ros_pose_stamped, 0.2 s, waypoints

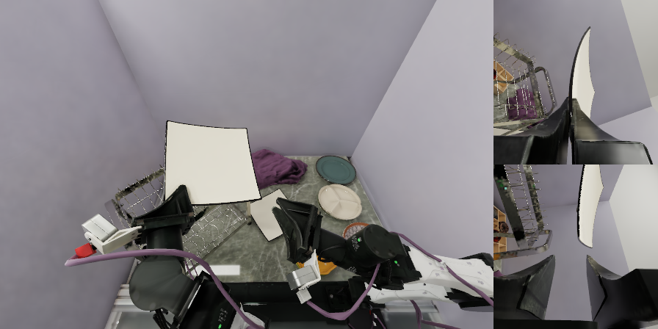R 112 6 483, 36 92 15, -3 -15 99, 43. L 122 226 554, 94 31 17, 0 -48 88, 5. Camera -101 72 880, 67 2 -74, 0 -100 -3
right_pose: {position: {x: 0.1124, y: 0.0061, z: 0.4832}, orientation: {x: 0.131, y: 0.640, z: 0.745, w: 0.132}}
right_gripper: {position: 0.0433}
left_pose: {position: {x: 0.1215, y: 0.2261, z: 0.5542}, orientation: {x: 0.489, y: 0.420, z: 0.707, w: 0.291}}
left_gripper: {position: 0.0046}

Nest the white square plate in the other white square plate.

right_pose: {position: {x: 0.1137, y: 0.0091, z: 0.4863}, orientation: {x: 0.134, y: 0.637, z: 0.745, w: 0.144}}
right_gripper: {position: 0.0439}
left_pose: {position: {x: 0.1215, y: 0.2260, z: 0.5546}, orientation: {x: 0.489, y: 0.419, z: 0.708, w: 0.290}}
left_gripper: {position: 0.0000}
